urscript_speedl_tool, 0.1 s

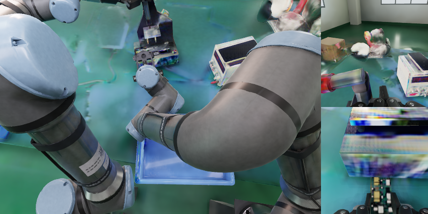R -113 749 501, -11 82 56, 98 0 19, 32. L -78 452 643, 92 35 16, 17 0 -98, 0. Camera 764, -7 91 40, 100 7 0

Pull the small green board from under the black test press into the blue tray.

speedl(in_tool([-0.031, 0.003, -0.022, 0.00, 0.00, 0.00]), a=5) # right
rq_move(255) # right
speedl(in_tool([0.000, 0.000, 0.000, 0.00, 0.00, 0.00]), a=5) # left
rq_move(255) # left
